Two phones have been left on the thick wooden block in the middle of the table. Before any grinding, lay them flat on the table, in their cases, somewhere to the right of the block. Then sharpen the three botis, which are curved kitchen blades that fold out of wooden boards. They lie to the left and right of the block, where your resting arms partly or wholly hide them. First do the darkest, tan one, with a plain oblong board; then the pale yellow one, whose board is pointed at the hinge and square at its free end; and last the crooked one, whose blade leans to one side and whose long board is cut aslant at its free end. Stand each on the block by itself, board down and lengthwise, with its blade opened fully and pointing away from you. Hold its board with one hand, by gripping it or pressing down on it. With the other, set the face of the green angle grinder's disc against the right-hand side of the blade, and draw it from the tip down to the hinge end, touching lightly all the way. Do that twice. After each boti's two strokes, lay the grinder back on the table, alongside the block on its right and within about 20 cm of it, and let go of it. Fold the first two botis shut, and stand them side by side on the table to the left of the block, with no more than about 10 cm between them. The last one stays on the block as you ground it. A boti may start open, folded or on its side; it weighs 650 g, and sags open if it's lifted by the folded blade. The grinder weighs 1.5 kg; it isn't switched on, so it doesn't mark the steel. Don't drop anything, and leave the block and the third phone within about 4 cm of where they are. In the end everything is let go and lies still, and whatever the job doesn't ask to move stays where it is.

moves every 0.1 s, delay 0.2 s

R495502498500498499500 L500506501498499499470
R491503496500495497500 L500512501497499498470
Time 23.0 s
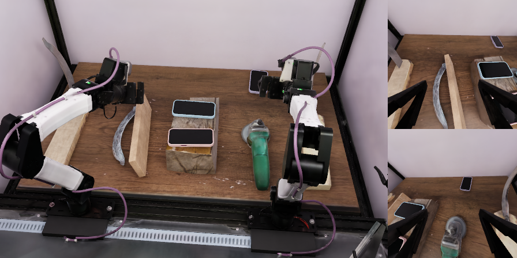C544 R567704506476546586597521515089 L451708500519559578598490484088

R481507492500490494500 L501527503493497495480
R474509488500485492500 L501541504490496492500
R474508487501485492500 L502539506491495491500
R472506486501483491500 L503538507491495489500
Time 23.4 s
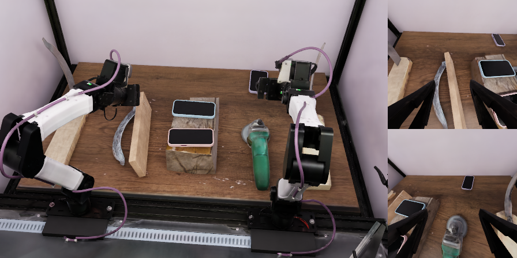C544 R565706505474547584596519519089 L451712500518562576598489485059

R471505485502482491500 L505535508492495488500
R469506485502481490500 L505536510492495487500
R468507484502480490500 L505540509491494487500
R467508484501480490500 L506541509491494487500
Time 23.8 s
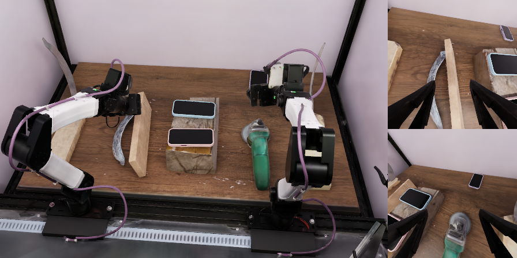C544 R557709502466551579594511533089 L451726500519570569598482492059

R469508484501480491500 L507538509492495486500
R465510482501478490500 L506523508496496489500
R461512480501476489500 L505509507499497492500
R470509484501481491500 L505496507502499494500
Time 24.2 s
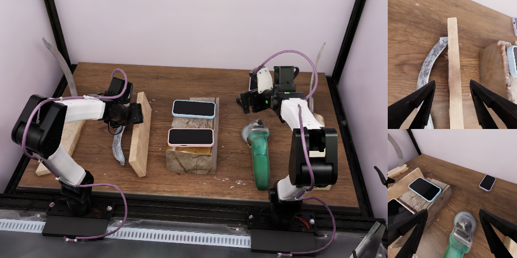C544 R547712498457554572587503549089 L451741501522576561596473500059

R469512483500480490500 L504494506502499495500
R468514483500479489500 L502496504501499497500
R474511487500483491500 L501497504
R470510486500481490500 L500497503
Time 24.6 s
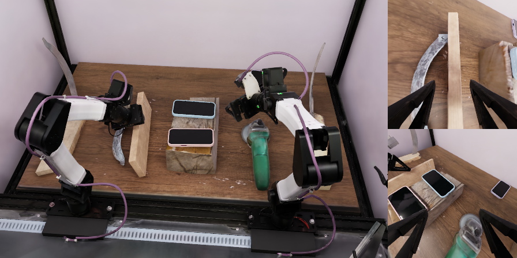C544 R537714493449558563576495565089 L452742502524576561595469501059

R470508487501480490500 L500498503
R477504491502484492500 L500498502
R472502490503482491500 L501498502
R469498491504481490500 L501499501
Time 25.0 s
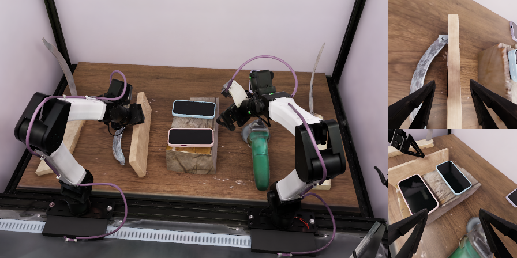C544 R527721487444566550561492579089 L452742503525575561595467502059

R475495495504485492500 L501499501
R471498493504482491500 L501498501
R471501491504481490500 L501498501
R476499494504485492500 L501498501
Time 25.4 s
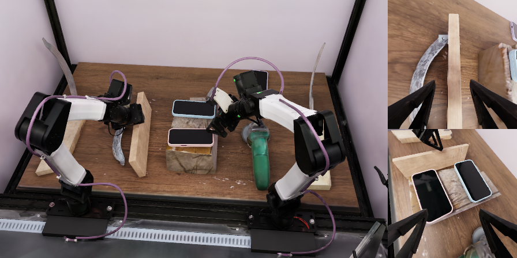C544 R518724483441571540545487589089 L452742503525575561594467502059

R473499493503484493500 L501498501
R477498494503485493500 L501498501
R476497496503485493500 L501498501
R481496497503488495500 L501498501
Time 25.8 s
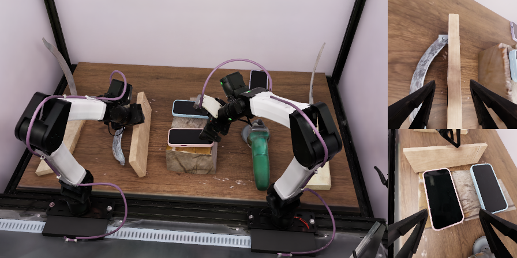C544 R511727479442576530529484594089 L452742503525575561594467502059

R485496497503490496500
R488496498502491496500
R486494500503492497500
R486494500502492497500
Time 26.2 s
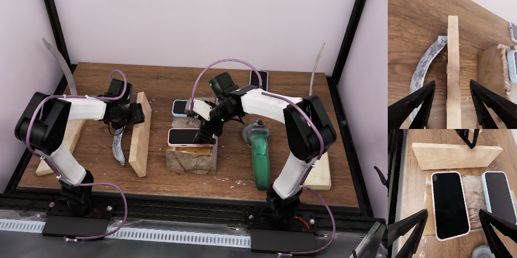C544 R505729477444579524516483597089 L452741503525575562594467502059

R488494499502493498500
R489493500502493498500
R489493500502494498500
R489493500502494498500
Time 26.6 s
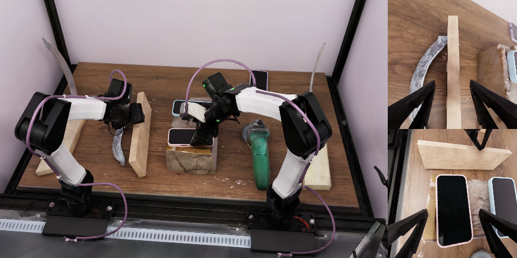C544 R502731475445581520509482598089 L452741503525575562594467502059

R491493501502495499500
R494492502502496500500
R496492503502498501500
R497491504
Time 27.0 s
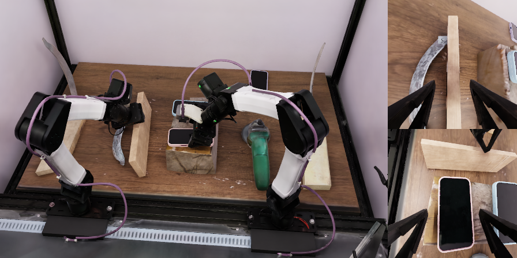C544 R500731474446582517504482598089 L452741503525575562594467502059

R496491504
R496490504
R497491504
R498493503
hold
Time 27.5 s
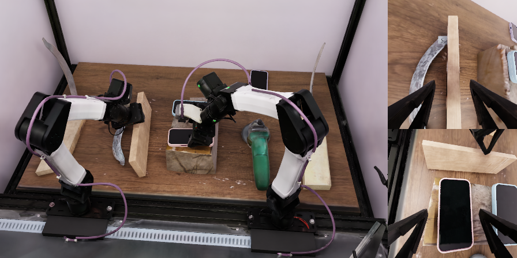C544 R499730474446582518503481598089 L452741503525575562594467502059

hold
hold
hold
hold
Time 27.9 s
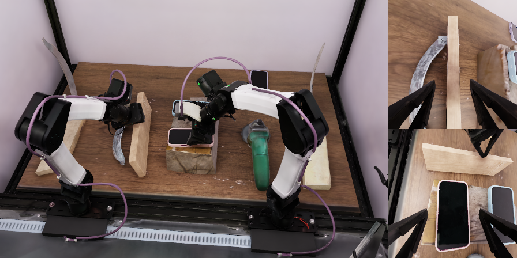C544 R499729475445582518503480598089 L452741503525575562594467502059

R499501500 L501503503
R500502501 L502507505
R500506501 L505513511
R500510501501500500500 L507516516501501499500
R500514501 L508515519502501498500
R501517501 L508512519504501498500
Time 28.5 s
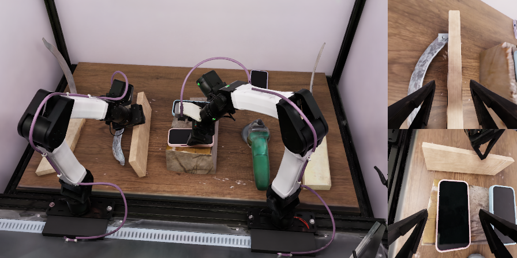C544 R499730475446582518502480598089 L452745504524576560595468503059

R502522500 L508505517504501498500
R503524499501500498500 L506500515505501498500
R503521499 L505497511504501498500
R503517499 L503496508504501498500
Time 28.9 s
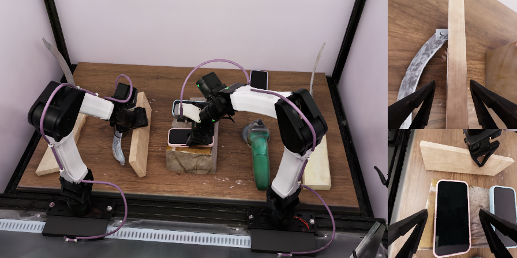C544 R498732476445581519502479598089 L454751508524577559595468503059

R503513499 L502497505502500498500
R503512499 L501497504
R504512501 L501498503501501499460
R505512504 L501498502501501499460
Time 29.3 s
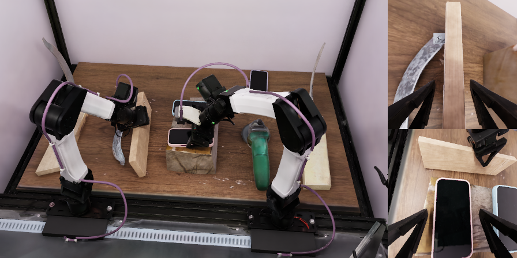C544 R498733476445581519502478598089 L455750509525575561595467502059

R504511507 L500499502501501499460
R504507510 L499499502501500500475
R503504508 L499499502501500500476
R502501507 L499500501501500500476
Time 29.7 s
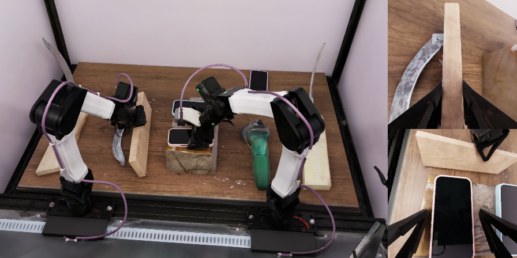C544 R499736476446582518501479598089 L455750509525575561594467501025

R502503507499501500500 L501486509506500499490
R502505507496501500500 L503473516510500499490
R502507506493501500500 L505460523515499499490
R502509505490501499500 L500455523514499505490
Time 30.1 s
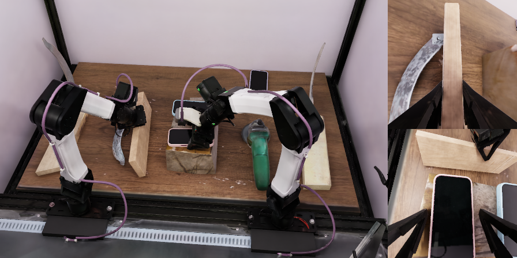C544 R499736477445582517501481598089 L455750509526575561594467501025

R502511503487501499500 L495449521514499510490
R502511499486501498500 L488446519513498515490
R503512495486501498500 L483446515512497517490
R503510494490501498460 L478447511511497518490
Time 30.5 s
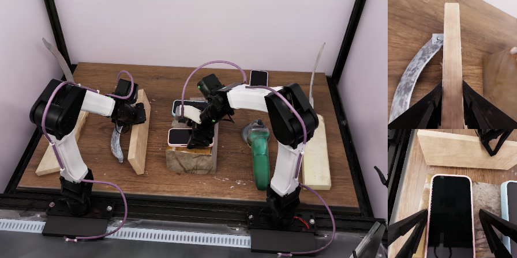C544 R498737478444582509502490600089 L454747511522576562596472501025

R503509494493501498460 L475449508510497518490
R503507497496502498460 L473450507510497519490
R503507496496502498460 L470451507510497519490
R503508496496501498460 L468451508510497520490
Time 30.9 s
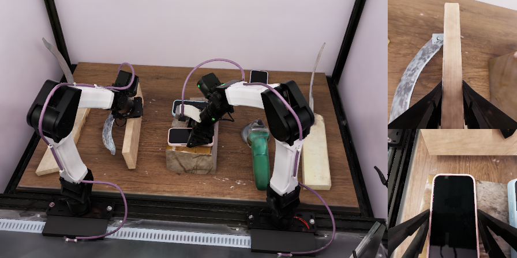C544 R498738477444583503501497600075 L449741512510578562599487500025

R503508496496501498460 L467451508510497520490
R501495498497501499490 L467452507511496521490
R498482500499501501490 L468453507511496522490
R499468500 L470457506510496522490
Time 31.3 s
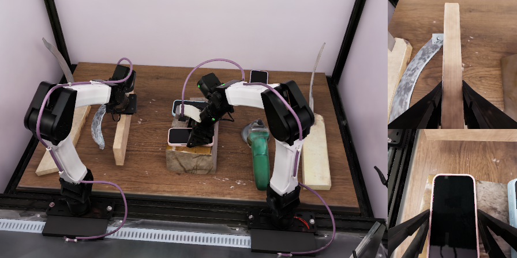C544 R498738477444583503501497600075 L442737512498579561600502500025

R500454500 L471459506510496522490
R499445502502501503490 L473461506510496521490
R507444509503506504490 L471463506510496523490
R518449513503510504490 L469464505510495526490
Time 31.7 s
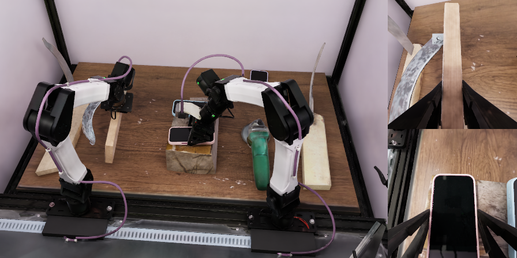C544 R499734477446584500502501600075 L436734511486578561598518500025

R531462519503516504490 L470466505510495527490
R537470524505519504490 L471468505510495527490
R533476523506518504490 L474472504509495525490
R533483523506518504490 L476476503508495526490
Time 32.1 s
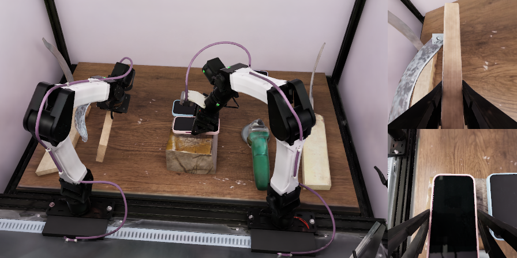C544 R504727481447585504512503599075 L430732511474574562594533500025

R533490523506519504490 L478481502507495526490
R532492523506518504490 L481484501507495526490
R533490527508519504490 L483486500507495526490
R533487529509519504490 L483488498507495527490
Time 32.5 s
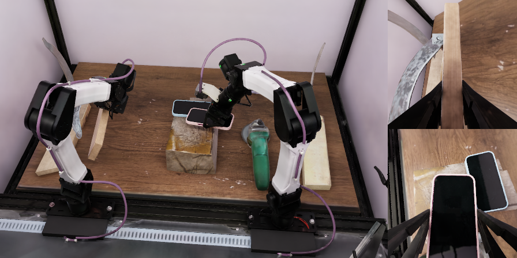C544 R516727488449585513530504595075 L426731512463569562588547501025

R531486529510518504490 L483488498507495527490
R533487530510519504490 L483489497507495528490
R534488530510520503490 L484488497507495529490
R532487529510519503490 L485487497508495528490
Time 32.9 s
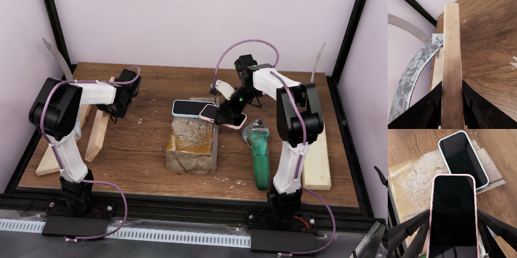C544 R527729495453585522548504588075 L425735512454564561581558500025

R533487530510519502490 L485487496508495527490
R534488532510519502490 L485487496508494527490
R533490531509519502490 L485485496508494526490
R535493532508520502490 L486485495508494525490
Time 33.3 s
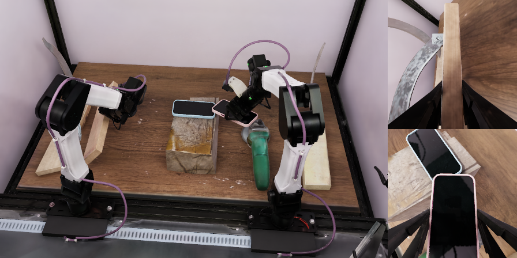C544 R538731501458585532564502577075 L424739512446558561573569499025

R537497533507520502490 L487486494507495524490
R535498531507519501490 L487484493507495523490
R536497534508519501490 L487485494507495521490
R536494536509520501490 L487486493507495520490
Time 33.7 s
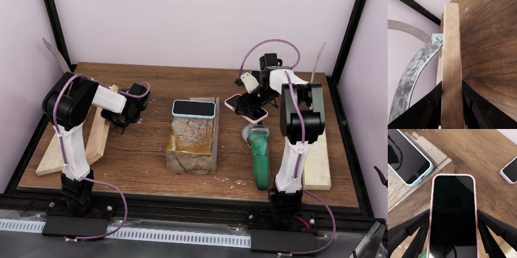C544 R549732508465584541577502564075 L424744512441553561566575500025

R534492538509519501490 L488486493507495519490
R535491542510519500490 L488486493507495519490
R536487546511519500490 L489486493507496518490
R536481551513519499490 L489486493507496517490
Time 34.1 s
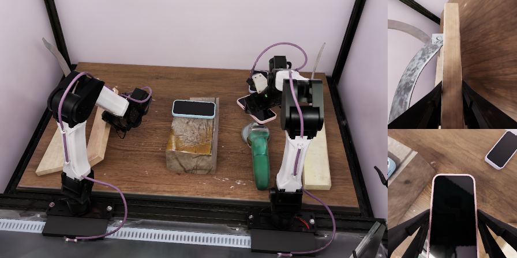C544 R559738514473586544588503548075 L423747513438550561563577500025

R536479555514520499490 L489485493507496517490
R536479556514519499490 L489484493507495517490
R535480556513519499490 L489484493507495517490
R527478545513515499490 L488481492507495517490
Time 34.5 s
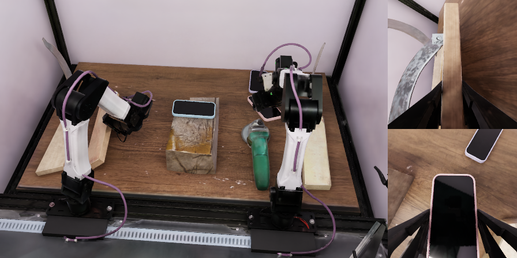C544 R568743523481586547595503532075 L423751513438550561563578500025

R527478545513515498490 L489481491506496516490
R528477547513515498490 L489483491505496514490
R532478555513517498490 L489486491505496513490
R529478549512515498490 L489487490505496513490
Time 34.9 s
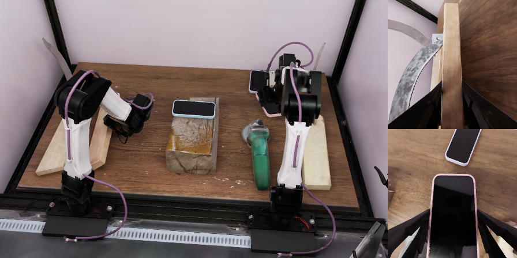C544 R575746532489586550598502519075 L424753513438549561562579499025

R531478547512515498490 L489489490504497512490
R531478546512516498490 L490491490503497511490
R533478552512517498490 L490493489502497510490
R528478542511514498490 L491494489502497510490
